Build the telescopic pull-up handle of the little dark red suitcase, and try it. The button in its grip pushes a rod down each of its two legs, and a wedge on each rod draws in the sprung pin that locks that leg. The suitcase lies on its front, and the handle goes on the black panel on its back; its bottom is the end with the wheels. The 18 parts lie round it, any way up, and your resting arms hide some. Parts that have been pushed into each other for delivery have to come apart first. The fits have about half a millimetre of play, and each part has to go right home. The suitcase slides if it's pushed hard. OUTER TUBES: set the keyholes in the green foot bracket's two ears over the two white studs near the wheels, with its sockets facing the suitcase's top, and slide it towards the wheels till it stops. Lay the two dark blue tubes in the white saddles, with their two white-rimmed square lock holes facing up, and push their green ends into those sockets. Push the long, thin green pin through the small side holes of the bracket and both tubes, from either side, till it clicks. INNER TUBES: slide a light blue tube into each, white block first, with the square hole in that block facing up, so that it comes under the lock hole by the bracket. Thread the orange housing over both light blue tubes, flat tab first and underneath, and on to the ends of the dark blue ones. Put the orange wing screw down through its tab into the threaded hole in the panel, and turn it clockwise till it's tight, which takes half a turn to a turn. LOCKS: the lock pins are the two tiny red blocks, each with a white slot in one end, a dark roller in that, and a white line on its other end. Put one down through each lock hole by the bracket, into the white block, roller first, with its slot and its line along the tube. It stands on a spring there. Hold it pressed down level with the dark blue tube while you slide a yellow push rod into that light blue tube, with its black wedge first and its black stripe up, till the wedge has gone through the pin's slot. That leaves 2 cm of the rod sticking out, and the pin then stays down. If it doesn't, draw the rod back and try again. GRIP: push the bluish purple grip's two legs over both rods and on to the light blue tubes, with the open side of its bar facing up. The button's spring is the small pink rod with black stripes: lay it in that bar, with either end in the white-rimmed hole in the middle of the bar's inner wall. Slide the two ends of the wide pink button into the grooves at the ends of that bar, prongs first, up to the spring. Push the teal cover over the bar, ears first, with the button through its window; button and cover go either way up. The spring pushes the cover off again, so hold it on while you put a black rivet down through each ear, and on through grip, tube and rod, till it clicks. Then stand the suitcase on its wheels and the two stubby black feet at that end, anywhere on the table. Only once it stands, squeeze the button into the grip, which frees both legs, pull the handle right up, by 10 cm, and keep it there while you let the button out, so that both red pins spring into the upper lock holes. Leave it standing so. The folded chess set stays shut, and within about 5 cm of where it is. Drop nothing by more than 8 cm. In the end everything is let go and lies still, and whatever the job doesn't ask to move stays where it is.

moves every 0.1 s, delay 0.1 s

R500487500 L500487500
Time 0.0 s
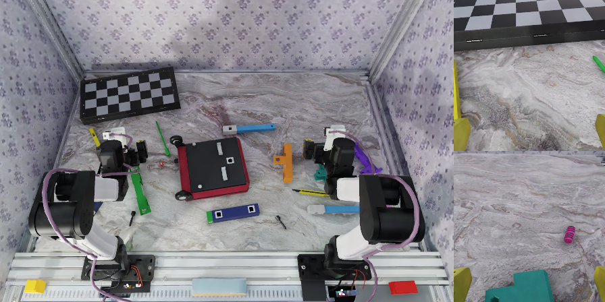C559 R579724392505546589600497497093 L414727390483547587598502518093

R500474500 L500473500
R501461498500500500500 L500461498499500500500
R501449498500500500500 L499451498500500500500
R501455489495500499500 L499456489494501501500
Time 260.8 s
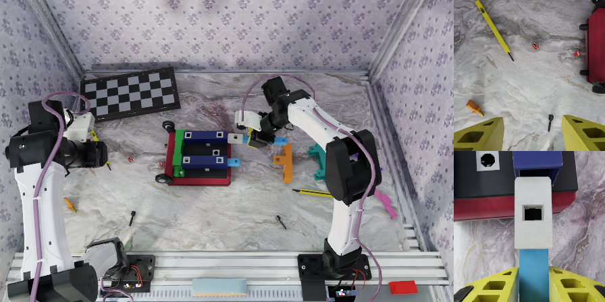C559 R514717388450586506507497600019 L414679352498589546600500504041

R478508499496502498490
R480509499496502497490
R487510498497502497490
R492510497497501496490
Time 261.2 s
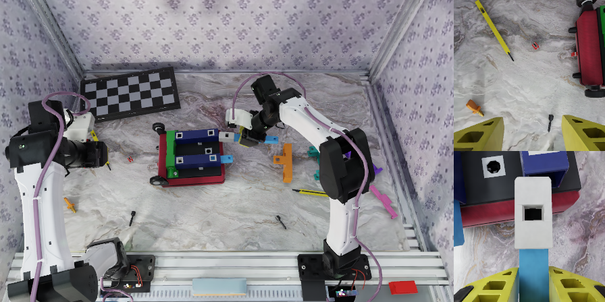C559 R508716388449586506507498600019 L414679352498589546600500504041

R497511497497501496490
R498511497497501496490
R499511497497501496490
R499511497497501496490
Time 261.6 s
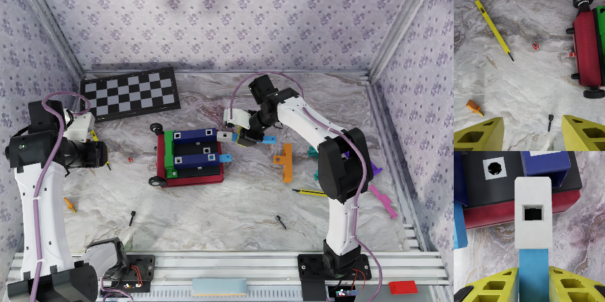C559 R508716388449586506508498600019 L414679352498589546600500504041

R499510497498500496490
R500508496498500497490
R501504496
R502504497
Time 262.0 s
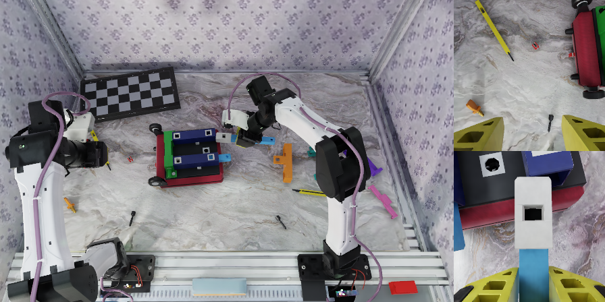C559 R507718388450586505508499600019 L414679352498589546600500504041

R502504497
R502504497
R502504497
R502504497
R502504497
R502504497
R502504497
R502504497
R503504500499499498490
R503503502499497497490
R503503503499496497490
R503503504500495497490
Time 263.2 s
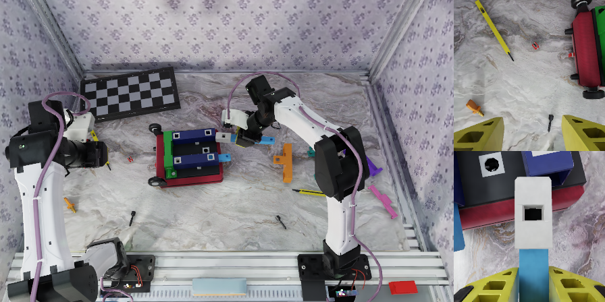C559 R507718389451587504508500600019 L414679352498589546600500504041

R504502504500494498490
R504502505500494498490
R505502505500494498490
R505502505500494498490
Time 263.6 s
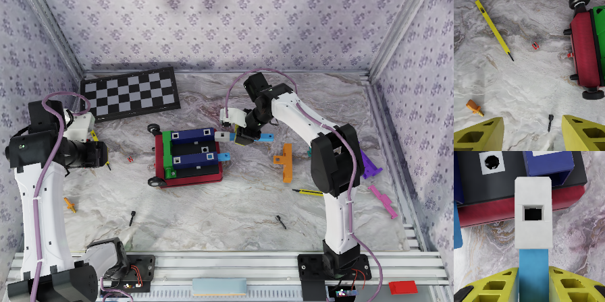C559 R506718390452588501503500600019 L414679352498589546600500504041

R506502505500495498490
R507502505500495499490
R508502505500495499490
R508502505500495499490
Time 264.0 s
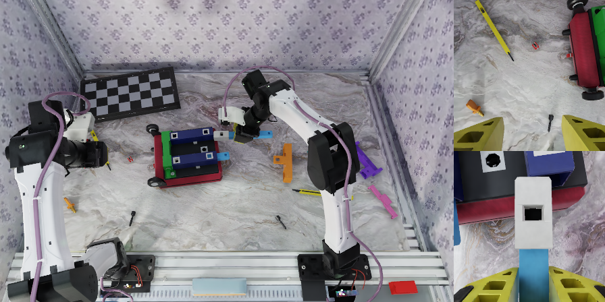C559 R505718391453588500498499600019 L414679352498589546600500504041

R508502505499495499490
R508502506499496499490
R509502506499496499490
R509502506499496499490
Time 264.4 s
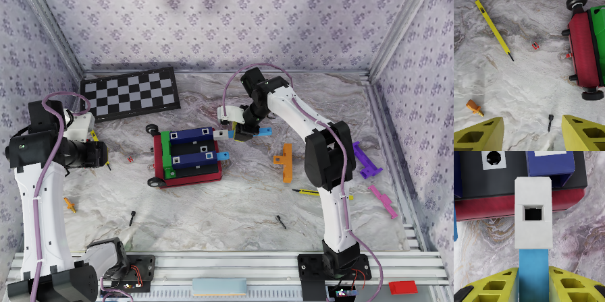C559 R505718393454589498493499600019 L414679352498589546600500504041

R509502506499497499490
R509502506499497499490
R510502506499497499490
R510502507499497499490
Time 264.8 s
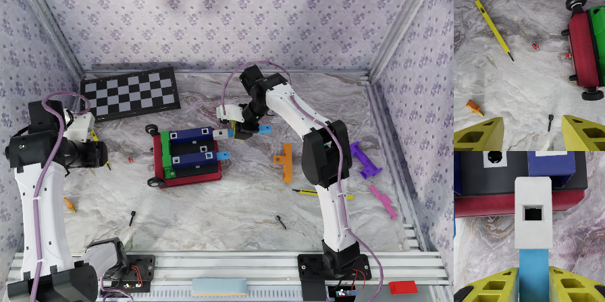C559 R505718394455589496488499599019 L414679352498589546600500504041

R509503507
R508503506499499501490
R506503504
R504503503499501503490
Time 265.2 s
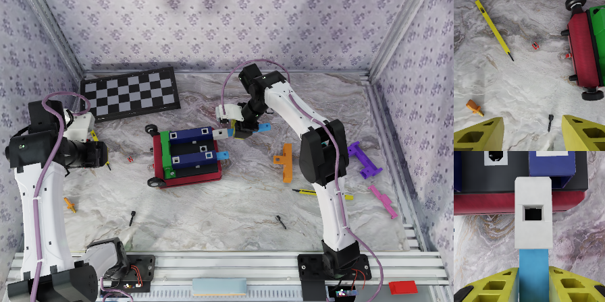C559 R504718394455589494485499599019 L414679352498589546600500504041

R503503502499502501490
R502502502499503500490
R501502502
R501502502499502499490
R500501503499501498490
R500501503500500497490
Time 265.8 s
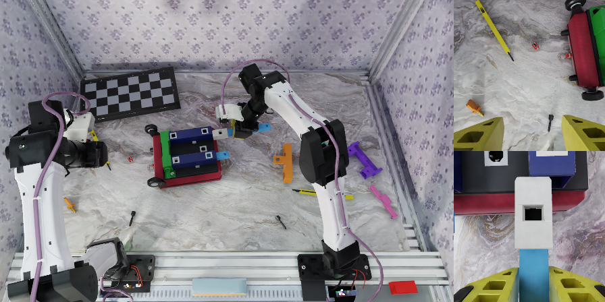C559 R504717395455589495486499599019 L414679352498589546600500504041

R500503502499499498490
R502504501498499500490
R499505499
R495505497498498500490
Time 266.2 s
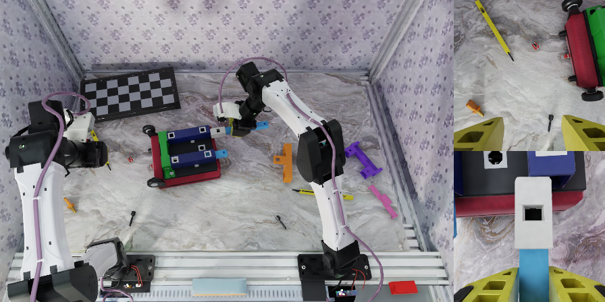C559 R503717396455589495485498599019 L414679352498589546600500504041

R491504496
R488504495498499501490
R486504494
R485504493497501501490
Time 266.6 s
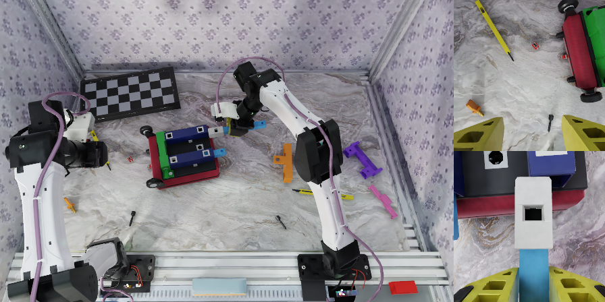C559 R500717396455589495484497599019 L414679352498589546600500504041

R484504493
R483504492
R483504493498501501490
R483504493
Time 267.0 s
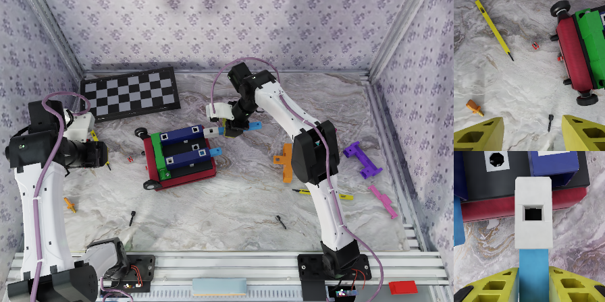C559 R496717395454589496486497599019 L414679352498589546600500504041

R488504494
R492504495
R496504496
R498504497
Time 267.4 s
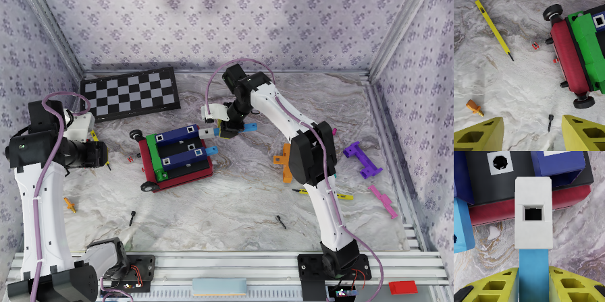C559 R493717394454589496487498599019 L414679352498589546600500504041

R498504497
R498504497
R498504497
R498503497
R498503497
R498503497
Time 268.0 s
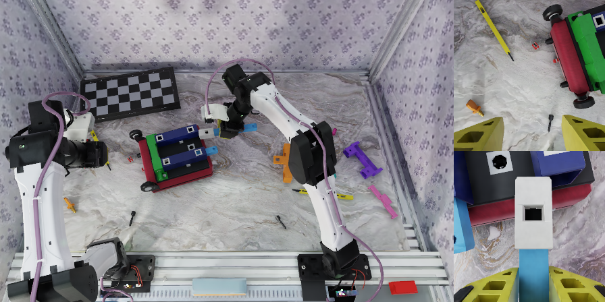C559 R493717394454589496487498599019 L414679352498589546600500504041

R498503497
R498503497
R498502497
R498503497
R498502497
R499502497
R499502497
R499502497
R499502497
R499502501500497501490
R499502505501496502490
R498501508502494503490
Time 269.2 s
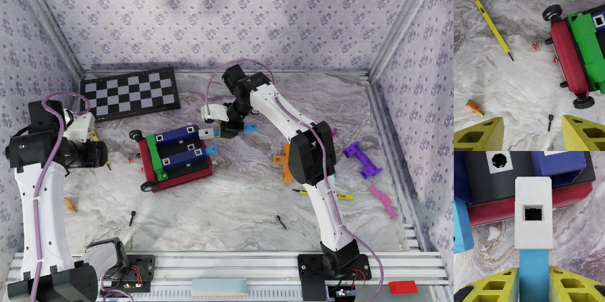C559 R493718395454589495487498599019 L414679352498589546600500504041

R499500509503492504490
R501499510504492503490
R503498510504493503490
R505497510504493503490
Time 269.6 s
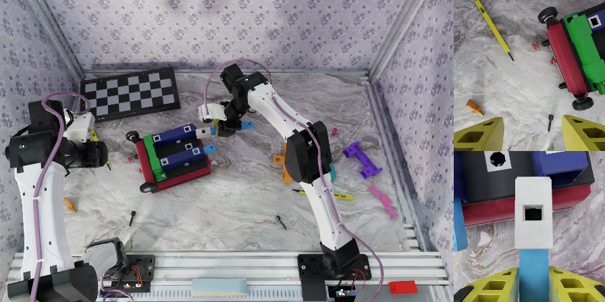C559 R490719397451587495479494598019 L414679352498589546600500504041

R506497510503494503490
R507497511503494503490
R508496511503495503490
R509496511502495502490
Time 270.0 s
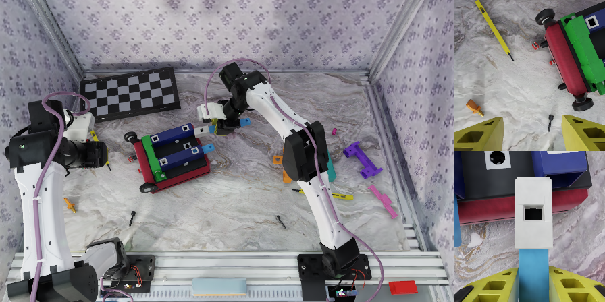C559 R489719399449586495473490596019 L414679352498589546600500504041

R510496511502496502490
R510496512502497502490
R512495511502498502490
R512495512502498502490
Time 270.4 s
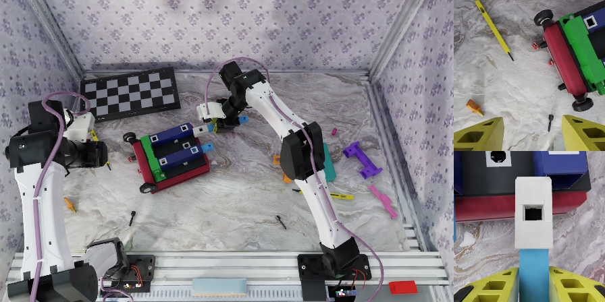C559 R488720400447585493467487594019 L414679352498589546600500504041

R512495512503498502490
R511495512
R511495511501500502490
R509495510
